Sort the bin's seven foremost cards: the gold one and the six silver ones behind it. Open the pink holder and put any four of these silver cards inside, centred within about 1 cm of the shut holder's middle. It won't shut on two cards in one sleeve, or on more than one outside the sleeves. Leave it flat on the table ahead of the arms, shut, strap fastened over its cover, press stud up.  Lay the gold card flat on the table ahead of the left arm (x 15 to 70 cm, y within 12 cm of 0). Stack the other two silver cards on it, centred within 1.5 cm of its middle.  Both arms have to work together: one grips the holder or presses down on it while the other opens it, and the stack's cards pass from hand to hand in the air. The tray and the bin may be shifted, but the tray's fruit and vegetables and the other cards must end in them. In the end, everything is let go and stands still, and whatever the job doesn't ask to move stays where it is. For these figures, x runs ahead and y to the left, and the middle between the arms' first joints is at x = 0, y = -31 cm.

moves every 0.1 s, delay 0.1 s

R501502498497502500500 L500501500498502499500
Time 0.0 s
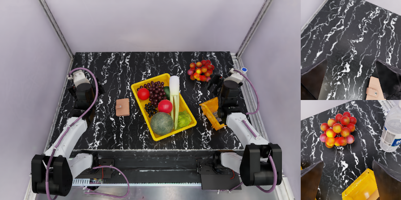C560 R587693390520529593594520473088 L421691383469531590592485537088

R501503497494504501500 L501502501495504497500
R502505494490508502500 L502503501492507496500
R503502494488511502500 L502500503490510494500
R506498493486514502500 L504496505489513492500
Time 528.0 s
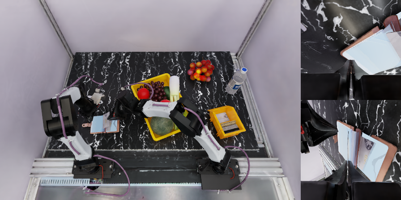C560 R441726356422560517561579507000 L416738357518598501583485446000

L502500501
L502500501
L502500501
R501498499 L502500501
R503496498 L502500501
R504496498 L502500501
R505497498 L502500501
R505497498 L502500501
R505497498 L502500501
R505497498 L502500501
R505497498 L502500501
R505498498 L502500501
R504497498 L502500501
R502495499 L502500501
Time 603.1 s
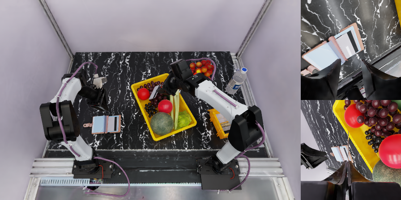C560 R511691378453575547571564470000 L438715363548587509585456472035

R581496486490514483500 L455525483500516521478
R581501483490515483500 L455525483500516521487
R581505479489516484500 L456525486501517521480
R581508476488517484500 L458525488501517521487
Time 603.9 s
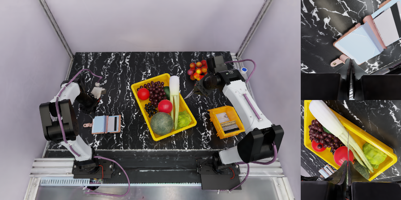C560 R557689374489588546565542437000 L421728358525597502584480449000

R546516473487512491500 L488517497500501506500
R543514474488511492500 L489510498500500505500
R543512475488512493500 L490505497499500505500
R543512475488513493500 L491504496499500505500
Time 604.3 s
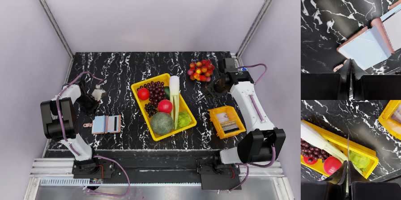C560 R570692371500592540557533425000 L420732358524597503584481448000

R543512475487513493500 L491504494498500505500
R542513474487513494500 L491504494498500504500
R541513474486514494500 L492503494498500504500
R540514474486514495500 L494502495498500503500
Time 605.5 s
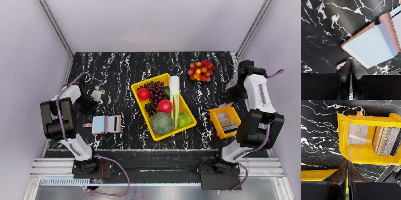C560 R599705366519598508528502404000 L418733357519598502584485448000

R501513494483502494500
R501510494484502494500
R502505490487502495500
R504501488489502496500
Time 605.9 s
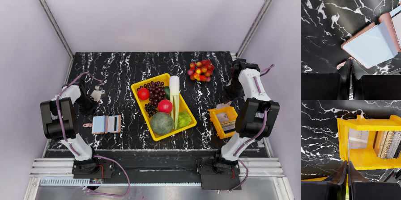C560 R598710369523597498527492404000 L418733357519598502584485448000

R503498486491502497500
R503497486492501497500
R503497487492501497500
R503497487492501497500
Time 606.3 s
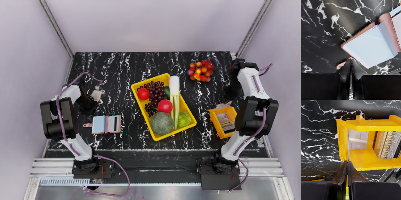C560 R599710369524597496526490404000 L418733357519598502584485448000

R503498488493501498500
R501500490494500499500
R500500491495500499500
R500500493496500500500
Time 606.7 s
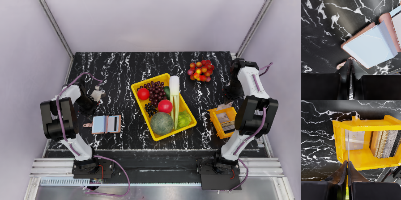C560 R599710368525596493525486404000 L418733357519598502584485448000

R500500495
hold
R500499502
R500500503
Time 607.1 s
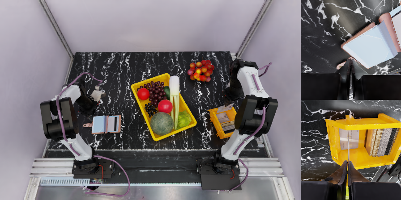C560 R599710365526596488525482405000 L418733357519598502584485448000

R500500503
R500500503
R500500503
R500500503
R500500503
R499500503
R499500502
hold
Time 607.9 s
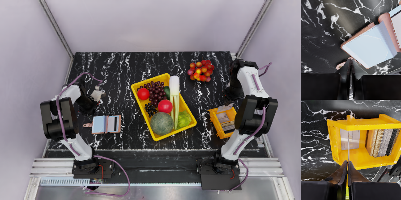C560 R599710366526596489525482405000 L418733357519598502584485448000

hold
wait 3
R498506502497500500500
R497513504494500499500
R497519507492500498500
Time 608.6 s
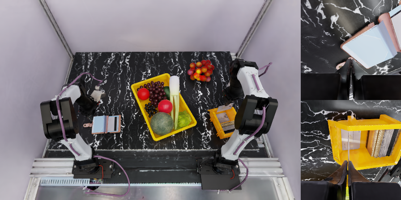C560 R599710366526596489525483405000 L418733357519598502584484448000

R496524507489501497500
R497523505489501496500
R499520504489501495500
R501515501490501495500
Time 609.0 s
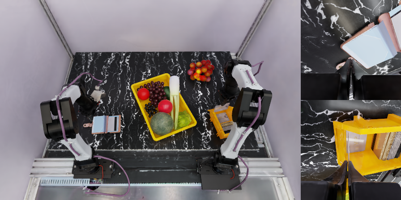C560 R597717370526595482526476406000 L418733357519598502584484448000

R502512499490501495500
R502510498490501495500
R502509497490500495500
R501510499490500495500
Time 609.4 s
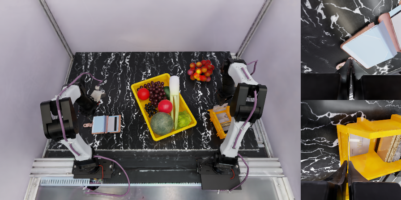C560 R597721372527593474524468409000 L418733357519598502584484448000

R501511500491500496500
R501508501493500496500
R501506500496500497500
R501503500498500497500
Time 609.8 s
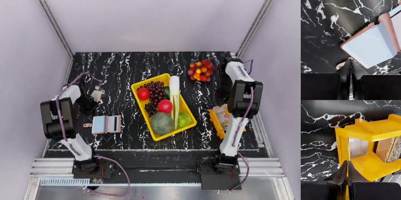C560 R597724372529590468524461411000 L418733357519598502584484448000

R501502501
R501502501
R501502501
R501502501
hold
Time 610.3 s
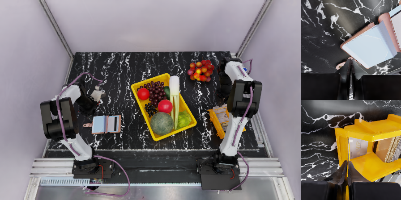C560 R597724372530590467523460411000 L418733357519598502584484448000

hold
hold
hold
hold
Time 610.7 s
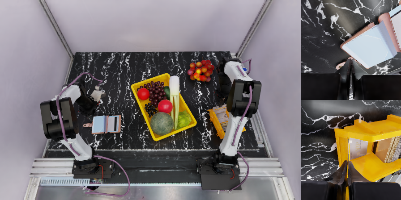C560 R597724372531589467523459412000 L418733357519598502584484448000

hold
R501502501
R501504500
R502506500
R502508499
R502509498
R502510496
R501512495
R501512495
R501510496
R501508497
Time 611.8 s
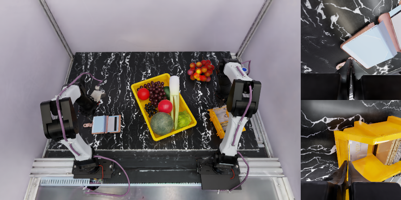C560 R598726371532589466522459412000 L418733357519598502584484448000

R501507495502499501500
R502507493503499502500
R502507491504499502500
R502507490504499502500
R501507490504499503500
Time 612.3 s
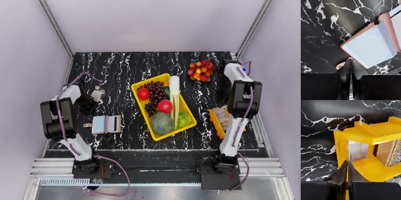C560 R598725371532590470523462411000 L418733357519598502584484448000

R502507488503500503500
R502508489502500503500
R502508490500500503500
R501508490499500503500
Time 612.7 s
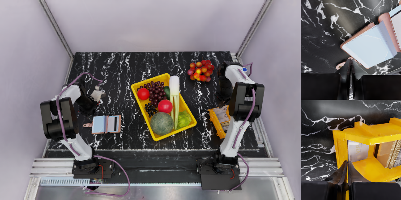C560 R598725370533591474523466409000 L418733357519598502584484448000

R501508491498500503500
R501508491498500503500
R501508490498500503500
R501508490498500503500
R501508491498500503500
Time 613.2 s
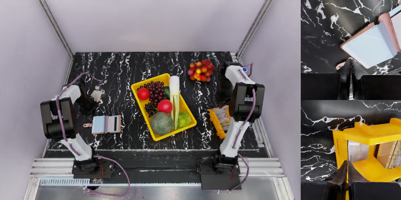C560 R598725370533591475524467409000 L418733357519598502584484448000

R501508491497500503500
R501508491497501503500
R501508491497501503500
R501508491497501503500
R501508491497500503500
R500505494496500502500
R500503497495501502500
R500501500494501502500
R500499504494500502500
R500498504496500501500
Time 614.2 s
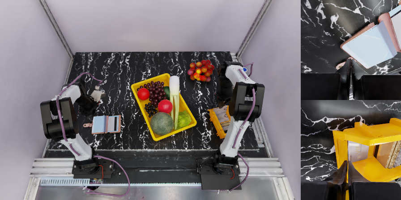C560 R598725371532591473524465409000 L418733357519598502584484448000

R499498503497500501500
R499498503
R499498506
R499498505
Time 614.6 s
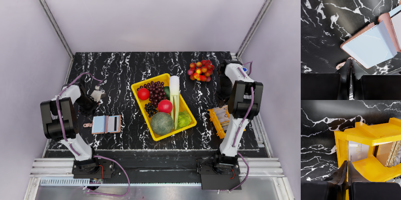C560 R598725371531590470524462411000 L418733357519598502584484448000

R499498504
R499498504
R499498504
R499498504
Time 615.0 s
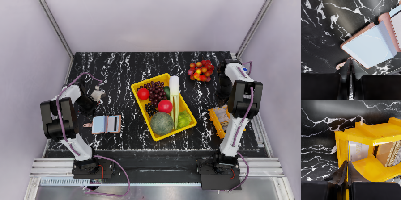C560 R598725372531590470524462411000 L418733357519598502584484448000

R499498503
R499499501
hold
hold
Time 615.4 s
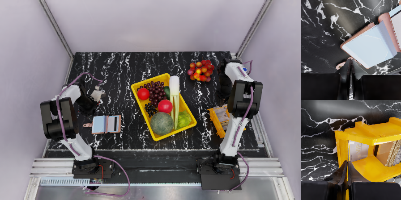C560 R598725373531590470524462410000 L418733357519598502584484448000

hold
R499500500
R499502499
R500503499
R500504498
R500505498
R499505496
R499505496
R499505496
R499505496
R499505495
R499505495
R499504496
R499504496
R499503496
R499503496
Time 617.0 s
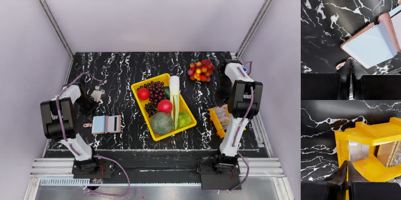C560 R598726372531590471524463410000 L418733357519598502584484448000

R499503496
R500503496
R499503496
R499503496
R499503496
R499503496
R499503496
R498500497
R497497497
R496497497
R495497497
R496498498
R496498498
R496499498
R496500497
R497501497
R497502497
R496502496
R496503495
R496503495
R496503495
R497503495
R497503495
R497503495
R496503495
R496503495
R497503495
R497503495
R496503495
R496503495
R497503495
R497503495
R497503495
R497503495
R498500497501500501500
R499496498503500502500
R499496498506499503500
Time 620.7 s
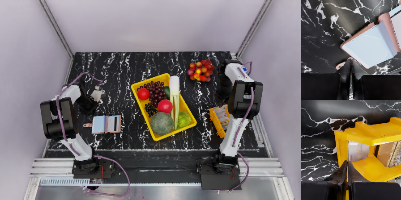C560 R598726372531591472524464410000 L418733357519598502584484448000

R499495498508499504500
R499495496509499504500
R500495497511499504500
R501495497510499504500
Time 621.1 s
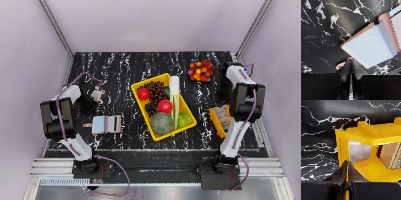C560 R597726372529593480524472407000 L418733357519598502584484448000

R501493498510499504500
R501493500507499503500
R501493500504499502500
R501494499
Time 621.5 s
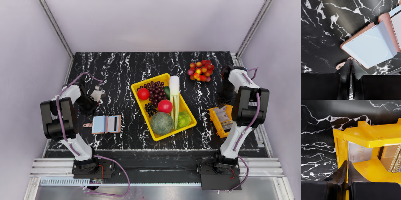C560 R598726371527595486524479405000 L418733357519598502584484448000

R501495499
R501497499
R501498498
R501499498
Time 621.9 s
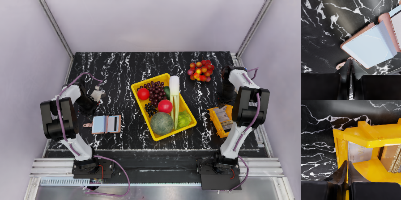C560 R598726371527595486525479405000 L418733357519598502584484448000

R501500497
R501500498
R501500498
R501500498
